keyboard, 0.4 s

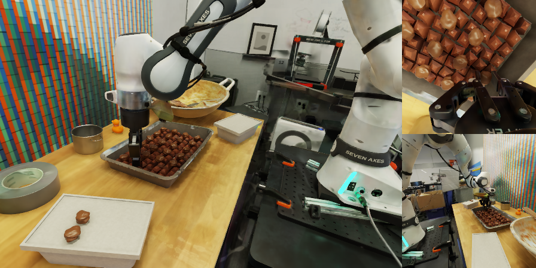R -154 378 560, 2 100 -3, 19 -3 -98, 23. Camera 417, 5 44 90, 99 -11 0

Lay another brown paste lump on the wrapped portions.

> w1 x1
